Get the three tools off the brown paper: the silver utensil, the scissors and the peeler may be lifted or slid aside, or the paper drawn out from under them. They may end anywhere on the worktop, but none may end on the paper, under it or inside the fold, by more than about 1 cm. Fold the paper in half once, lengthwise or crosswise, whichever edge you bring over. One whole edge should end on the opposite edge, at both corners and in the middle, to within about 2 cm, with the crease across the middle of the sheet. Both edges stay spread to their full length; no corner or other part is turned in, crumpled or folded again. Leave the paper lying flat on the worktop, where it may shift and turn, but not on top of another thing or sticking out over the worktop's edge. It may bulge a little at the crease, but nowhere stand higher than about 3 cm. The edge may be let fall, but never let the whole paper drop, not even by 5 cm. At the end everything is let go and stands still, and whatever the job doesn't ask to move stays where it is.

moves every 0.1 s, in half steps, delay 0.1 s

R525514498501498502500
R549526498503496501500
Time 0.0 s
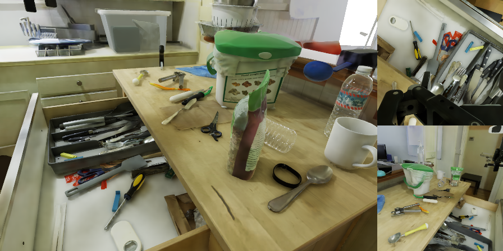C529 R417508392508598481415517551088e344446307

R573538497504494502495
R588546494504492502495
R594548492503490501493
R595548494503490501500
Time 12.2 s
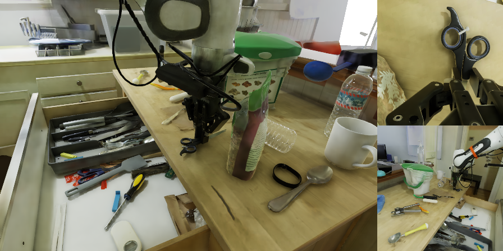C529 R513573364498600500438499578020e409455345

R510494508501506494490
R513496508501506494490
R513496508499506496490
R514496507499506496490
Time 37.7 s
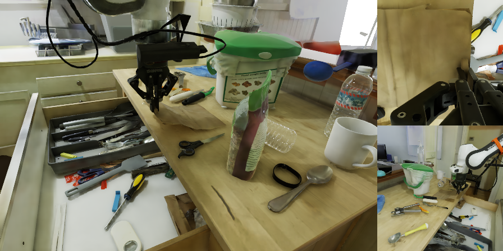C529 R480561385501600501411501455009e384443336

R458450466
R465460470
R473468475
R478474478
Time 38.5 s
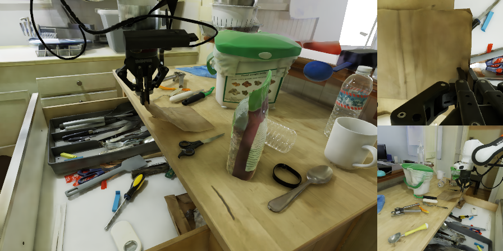C529 R476557382501600501411501455009e378442332

R489482483
R491484487
R493488493
R493494497
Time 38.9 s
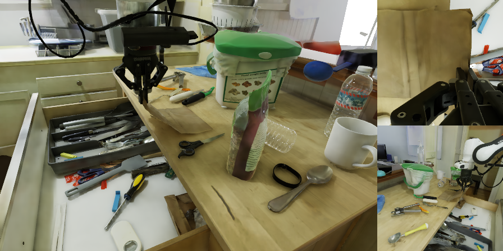C529 R475555380500600500411500455009e377441332

R496500501
R498502504
R501504504
R501502504
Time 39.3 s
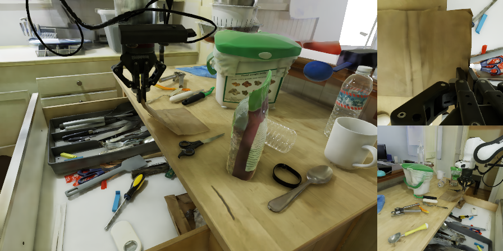C529 R474554380500600500411500455009e376441331

R502502503
R504502502
R503502501
R503502501
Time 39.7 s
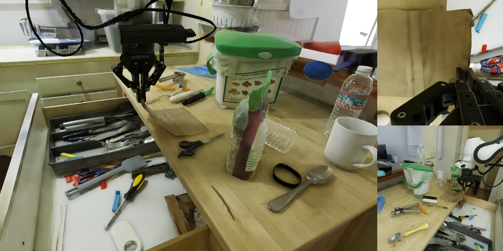C529 R474554380500600500411500455009e376441331

R504502502
R504502502
R504502502
R504502502
R504502502
hold
R504500502
R504500502
R504498502
R504498502
R522488512501498497492
R541476521502496496492
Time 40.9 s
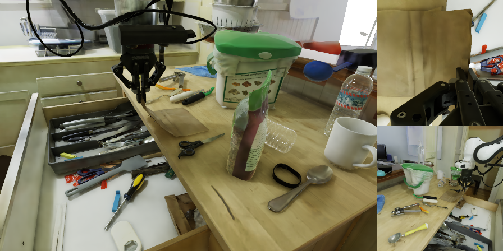C529 R476554381501600500411501455009e377441332

R559474530503496493492
R567476535503496493492
R571488537504496495492
R575496539504498495492
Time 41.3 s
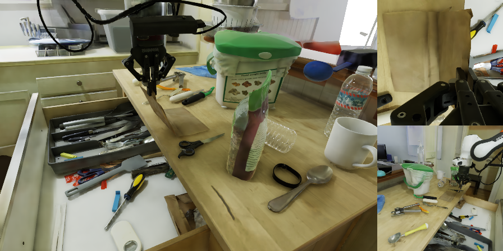C529 R483550385504600501411505455009e380442334

R577508540504498495492
R578518541504498495492
R574528542505498497492
R571536541507498496492
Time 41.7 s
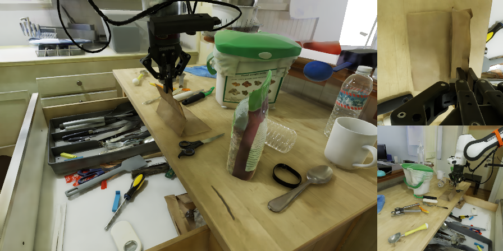C529 R495552390508600502411508455009e389445339

R568544541507498496492
R563550540508498494492
R555558535508498494492
R547560531509498496492
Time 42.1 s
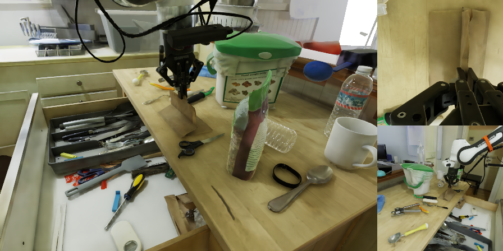C529 R503558394512599503412512455009e395448343

R533546524508496497492
R525540519506496498492
R513544513506496501492
R511544512506496501492
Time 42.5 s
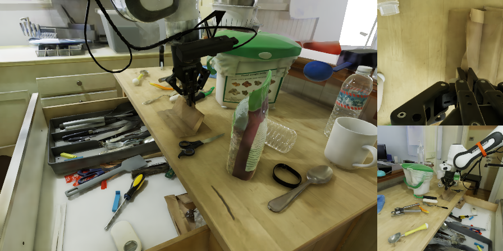C529 R507564397514599504412515455009e401451347

R509534510507498500492
R508526509507498500492
R506518508507498500492
R506516508507496500492
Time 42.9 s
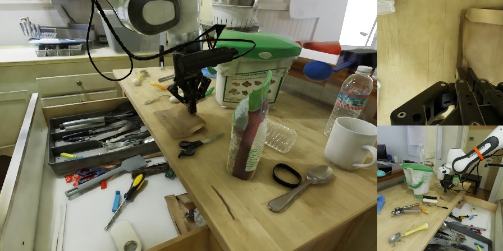C529 R509569397515599505412515455009e403452348

R504516507506496498492
R503516505506496498492
R501518504507498500492
R498512504506498501492
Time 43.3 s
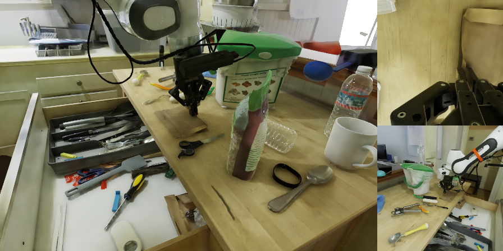C529 R510572398516599505412517455009e404453349

R497508502506498501492
R497506502506496501492
R497502502506496501492
R497502502506498501492
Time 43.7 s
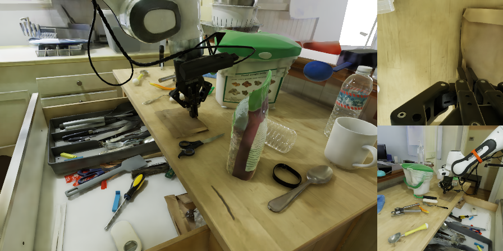C529 R510572398516599505412517455009e405454349

R497502502506498501492
R496502501
R496502498
R496502498
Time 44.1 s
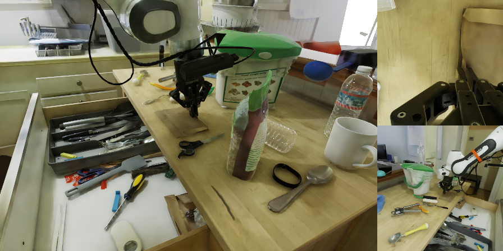C529 R510572398516598507413517454009e405454349

R496500498
hold
R496498501
R497498499
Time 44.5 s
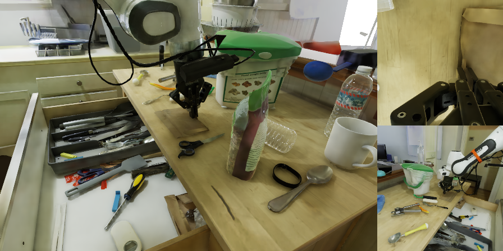C529 R510573398515598508413517454009e405454349

hold
hold
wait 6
R499498498500500500520
R500498500500500500520
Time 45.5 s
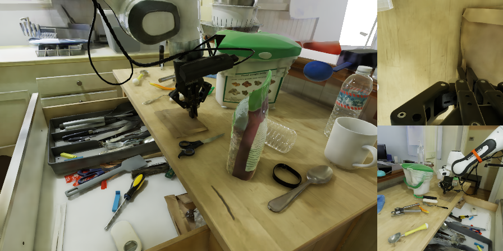C529 R509572398516598508413517454014e405453349

R500500500500500500519
R500500500500500500510
hold
hold
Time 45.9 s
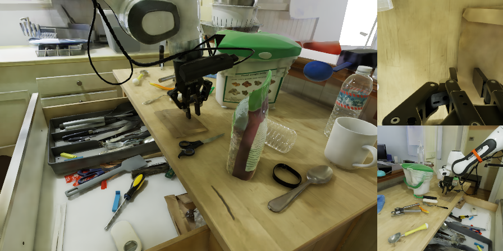C529 R509572398516598508413517454029e405453349

hold
hold
hold
hold
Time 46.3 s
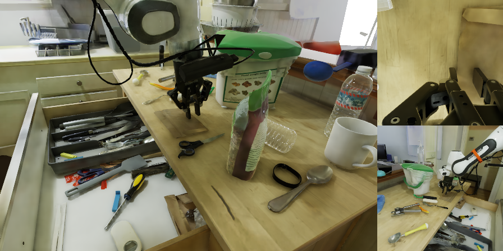C529 R509572398515598508413517454029e405453349

hold
R497476499
R493450497
R478438488498500504509
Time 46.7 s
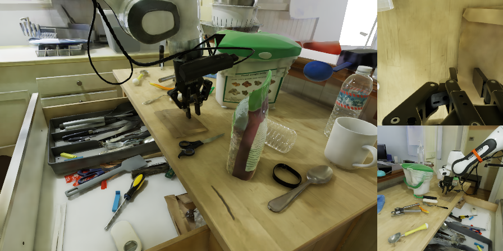C529 R510570398516598509413518454030e403452347

R458434477496500508509
R439442466493500512516
R426452458492500513509
R420458453490500514517
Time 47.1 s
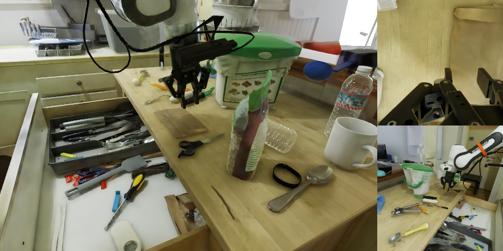C529 R503561396512599508412514454048e397448344

R419460451489500512509
R418460449489500512517
R423462450490500509510
R440470458491502508508
